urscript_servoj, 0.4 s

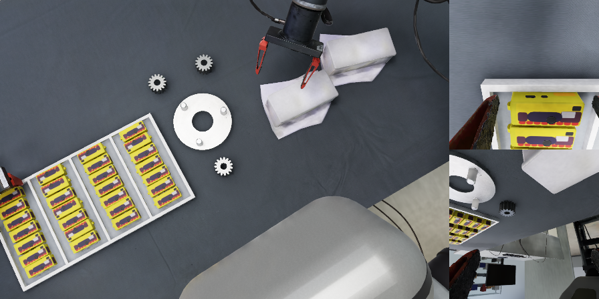R joints 31 130 -90 36 -81 87, 390 -239 172, -41 54 -73, -79 -61 0, 85. L joints -25 144 -119 7 73 -21, 536 387 33, 1 0 -100, -8 -100 0, 74. Camera 217 8 919, 15 -10 -98, -55 -84 0
servoj([0.5328, 2.2726, -1.5672, 0.6218, -1.4100, 1.5234]) # right
rq_move(5) # right
servoj([-0.4297, 2.5093, -2.0854, 0.1301, 1.2686, -0.3648]) # left
rq_move(38) # left

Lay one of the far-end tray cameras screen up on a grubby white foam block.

rq_move(1) # right
servoj([-0.4220, 2.5126, -2.0784, 0.1364, 1.2665, -0.3700]) # left
rq_move(40) # left
